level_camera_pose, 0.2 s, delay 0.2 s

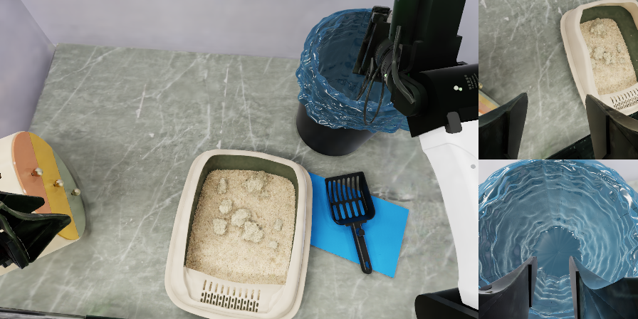R 236 465 360, 18 56 81, 98 -1 -21, 35. L -279 462 92, 52 50 69, 85 -27 -45, 59. Camera 770, 0 94 34, 100 0 0
R559616340518556581598499479035 L430615273552550569585473455059

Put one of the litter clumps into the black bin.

R546606326501557582600499499036 L430615273552550569585474455060
